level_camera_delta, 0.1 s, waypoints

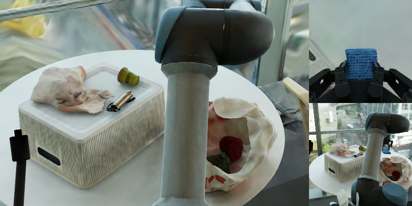R 123 793 1413, 0 100 0, 96 0 27, 49. Camera 939, 0 55 84, 100 0 0

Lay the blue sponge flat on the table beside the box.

R542581514500506500460
